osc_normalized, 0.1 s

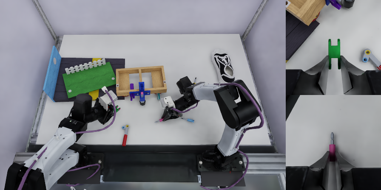R 206 -67 22, -32 80 -51, 93 38 0, 11. L 217 176 77, 57 -62 -53, -74 -67 -2, 22. Camera -181 12 955, 48 2 -88, 1 -100 -2

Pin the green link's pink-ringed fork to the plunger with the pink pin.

[0.000, 0.000, 0.000, 0.000, 0.000, 0.000, 1.00, 0.009, -0.038, 0.029, 0.002, 0.006, 0.105, 0.75]
